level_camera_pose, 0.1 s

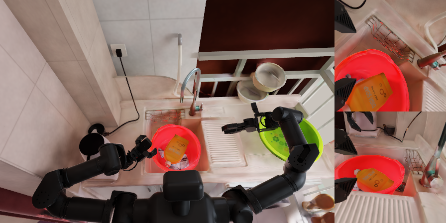R 333 998 536, -85 52 6, 52 85 8, 45. L -118 1017 467, 28 67 69, 64 41 -65, 84. Camera 1366, -1 83 56, 100 2 0
R583750384415552506552585508045 L470754367528567569564541435084

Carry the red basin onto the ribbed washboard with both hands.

R576754387429570497570571496045 L473760365525574562545547425071
